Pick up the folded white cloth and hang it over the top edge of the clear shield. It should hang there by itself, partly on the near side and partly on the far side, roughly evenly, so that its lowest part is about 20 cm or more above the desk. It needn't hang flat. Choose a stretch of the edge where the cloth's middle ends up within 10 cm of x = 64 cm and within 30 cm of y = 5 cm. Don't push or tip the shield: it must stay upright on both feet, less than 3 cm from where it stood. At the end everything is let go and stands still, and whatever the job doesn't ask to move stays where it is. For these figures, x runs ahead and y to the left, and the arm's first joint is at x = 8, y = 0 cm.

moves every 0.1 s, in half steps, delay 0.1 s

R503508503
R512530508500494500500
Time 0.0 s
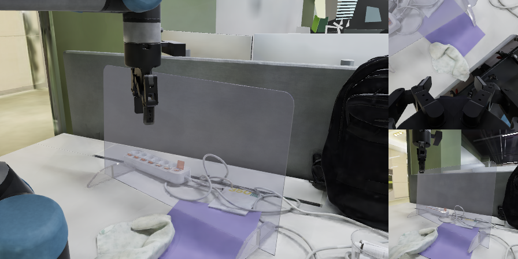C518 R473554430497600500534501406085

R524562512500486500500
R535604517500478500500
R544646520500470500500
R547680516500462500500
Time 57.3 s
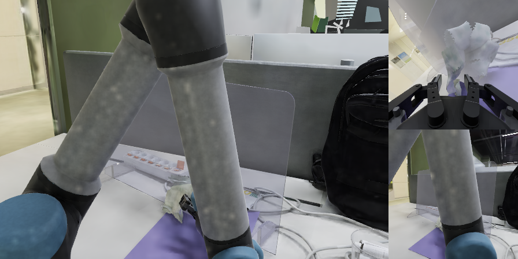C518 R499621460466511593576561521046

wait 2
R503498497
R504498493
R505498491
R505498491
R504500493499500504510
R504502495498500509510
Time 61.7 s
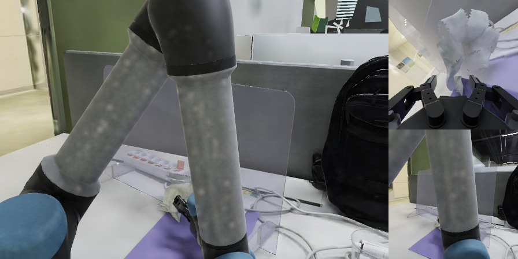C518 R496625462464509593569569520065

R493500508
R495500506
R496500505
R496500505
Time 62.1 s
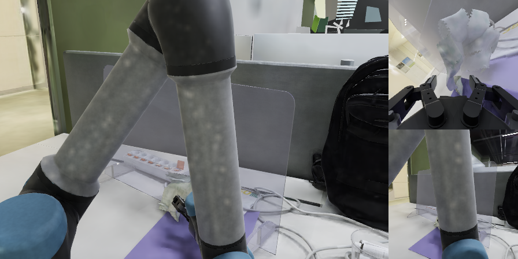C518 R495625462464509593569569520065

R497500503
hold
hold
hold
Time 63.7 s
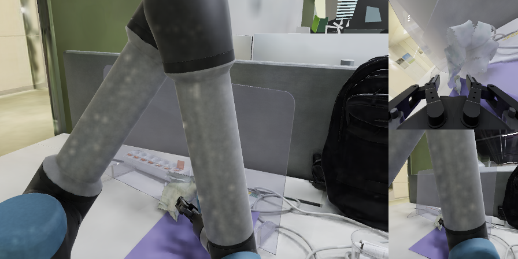C518 R497622458463509593575562524053

R518474473519492453500
R518476476522492447500
R518478479524490442500
R517480483525490440500
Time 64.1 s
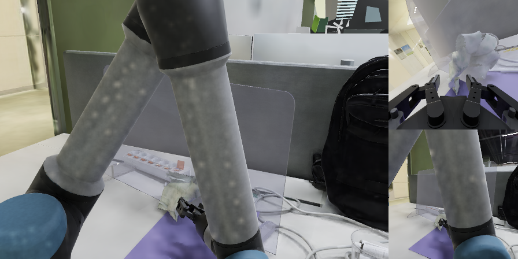C518 R499620455462508592584546530053

R517482486525490437500
R517484486525490437500
R519484487525490437500
R519484487525490437500
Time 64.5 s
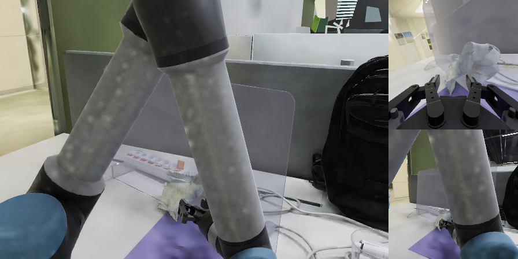C518 R500618453460508591590520538053

R519484487525490437500
R518484489524490439500
R518484492524490439500
R517486493524490439500
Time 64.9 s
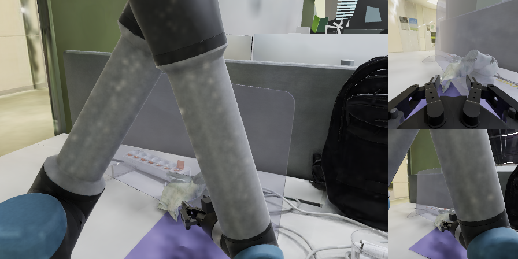C518 R501616452459509591590493542053

R517486496525490437500
R517488499525490437500
R516488500525490437500
R514488502525490437500
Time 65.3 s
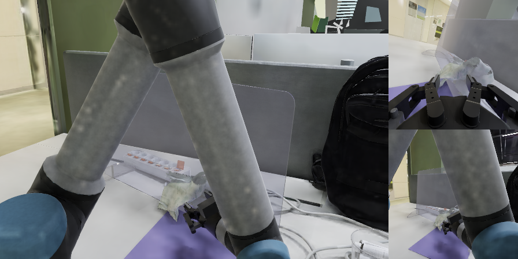C518 R503615451457510590584467543053

R515488505525490437500
R513490506525490437500
R512490508525490437500
R513492509525490437500
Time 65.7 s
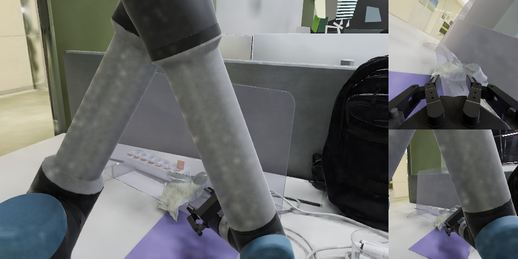C518 R504614452457511589571443542053

R513492509525490437500
R512492510524490439500
R514492512524490442500
R511492512521492452500
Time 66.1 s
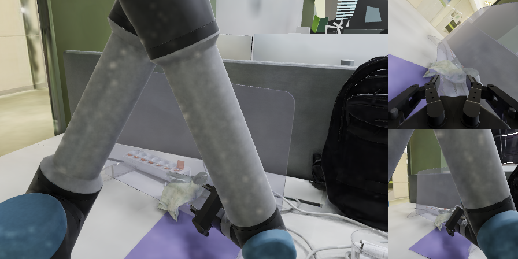C518 R505614453456513589552423537053

R511492512517494459500
R509492511513494466500
R509492511511496472500
R509494511508496475500
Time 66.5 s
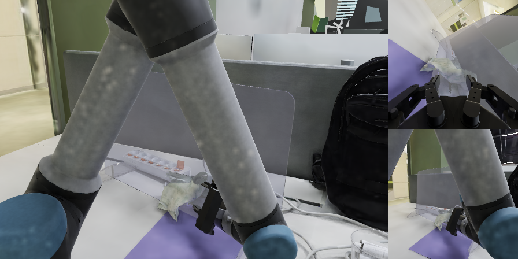C518 R505613454456514589537413532053

R508494509508496478500
R508494509507498480500
R508494507507498482500
R508494507506498484500
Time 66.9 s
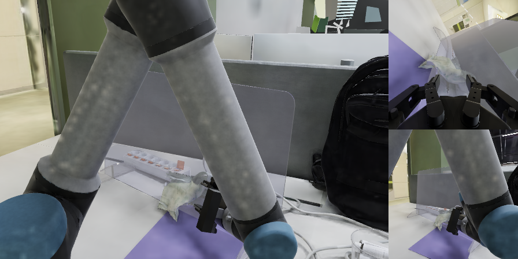C518 R505613456455515588529409530053

R506494508506498484500
R506494508506498484500
R508494509506498481500
R508494509506498481500
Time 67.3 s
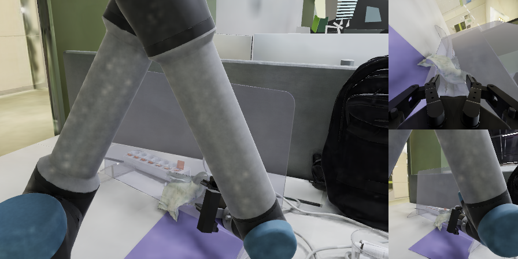C518 R506613456456515588524407528053

R508494509506498481500
R506496508507498482500
R506496508507496482500
R505496507506498487500
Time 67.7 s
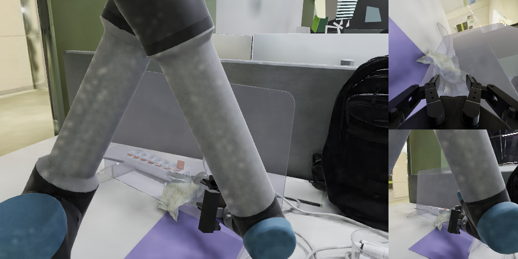C518 R506613457456516588517405525053

R505496504504498490500
R503496503502498494500
R504496501
R504496501
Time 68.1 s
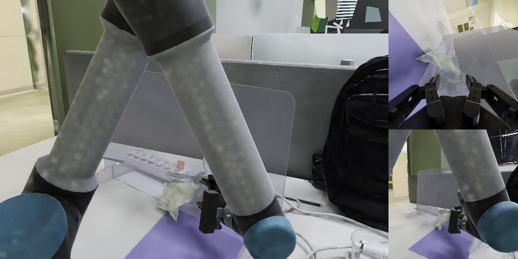C518 R506613458456516588513404524053

R504498501
hold
hold
hold
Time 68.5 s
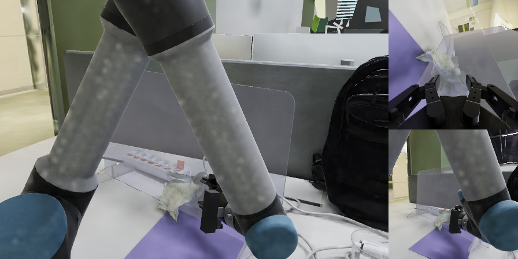C518 R507612458456516588512404523053

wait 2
R495500503
R492500506
R489502509
R487502509
R485502511
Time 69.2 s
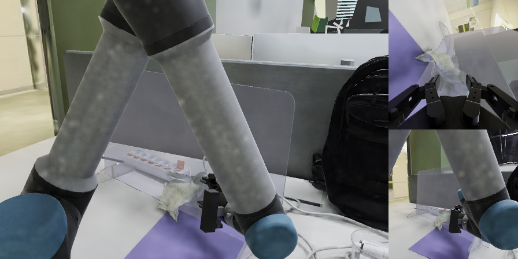C518 R506612459455516588512404524053

R487502509
R487502509
R489502509
R489502509
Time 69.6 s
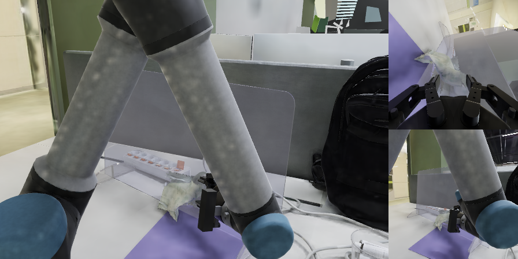C518 R505613460455516588512404524053

R491502508
R489502506
R490502505
R490502505
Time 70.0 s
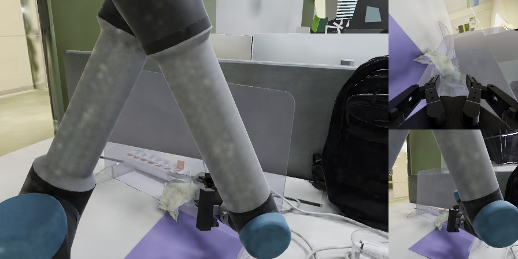C518 R504613461455516588511404524053

R490502505
R492502506
R492502506
R492502506
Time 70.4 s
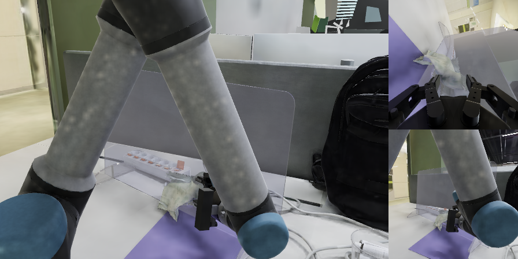C518 R503613461455516588511404524053

R492502506
R490502505
R490502505
R492502503
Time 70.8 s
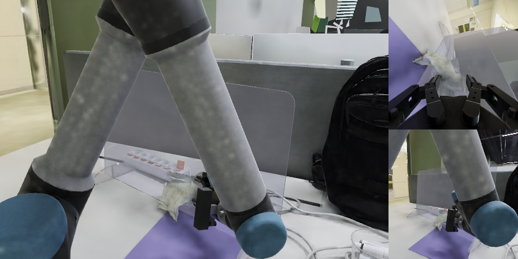C518 R503613462455516588511404524053

R493502502
R495500503
R496500502
hold
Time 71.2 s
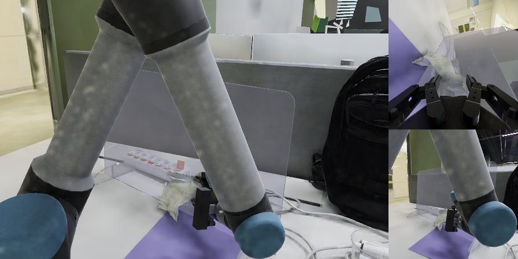C518 R502613463455516588511404524053

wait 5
R500500500
R499502502
R499502504
R498502506
R497502503
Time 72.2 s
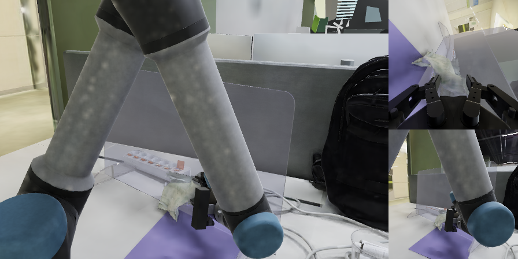C518 R501613463456516588512404524053

hold
R499502502500500500471
R499502502500502500471
R499502502500502500471
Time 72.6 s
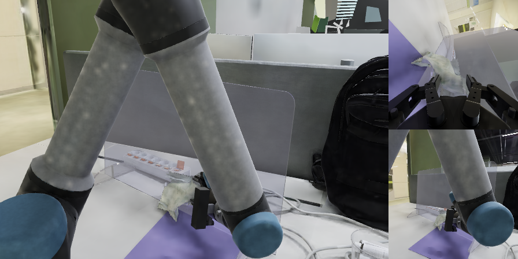C518 R501613463456516588512403524053

hold
R500500500500500500482
R500500500500500500495
R500500500500500500495
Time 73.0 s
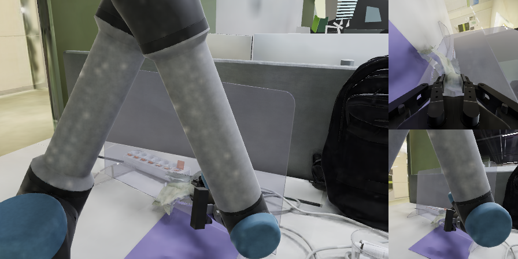C518 R501614463456516588512403523030

R500500500500500500495
hold
hold
hold
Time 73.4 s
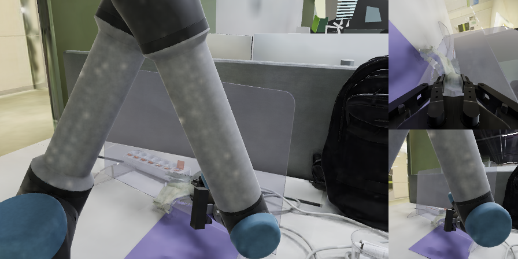C518 R501614463456516588512403523030

hold
hold
hold
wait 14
R500494500500500500471
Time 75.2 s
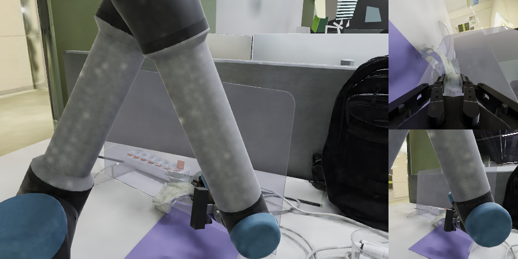C518 R501614463456516588512403523029

R500490500
R502482501
R503476500
R504468501
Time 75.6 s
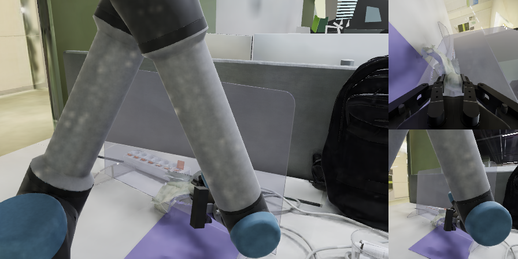C518 R501613463456516588512404524029

R504462501
R506458502
R505454504
R505452504
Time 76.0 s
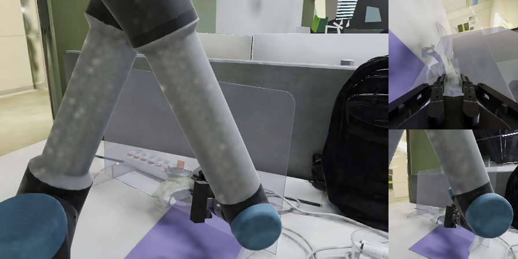C518 R501609463456516588512404524029

R505452504
R506462502
R504474501
R504484501
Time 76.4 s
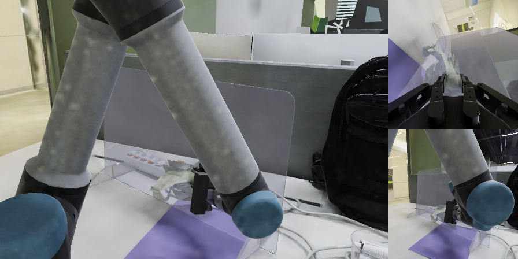C518 R501604464456516588512404524028

R504490501
R504492501
R504494501
R504496501
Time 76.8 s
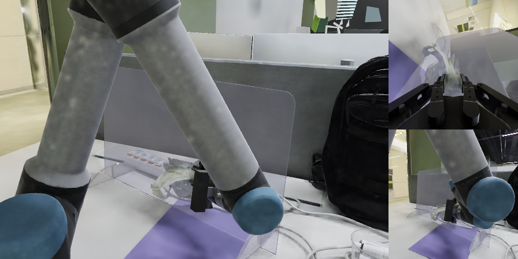C518 R501603464456516588512404524028

R504498501
R502498501
hold
hold
